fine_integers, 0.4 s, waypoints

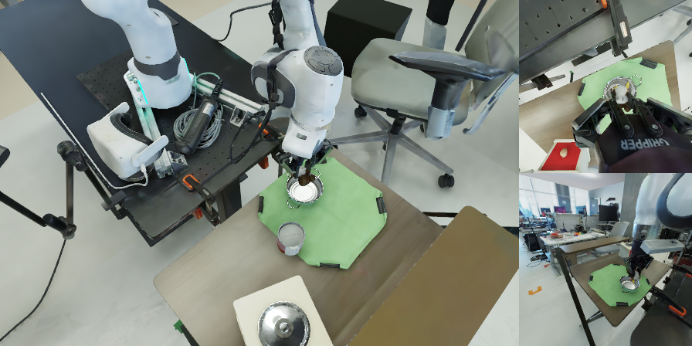R 448 112 90, -2 0 -100, 34 94 0, 31. Camera 760 -299 810, -43 37 -82, 65 76 0
44841,11228,8982,-5437,-30756,27,3070

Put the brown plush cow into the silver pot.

45945,11799,8401,-5366,-30952,-30,32
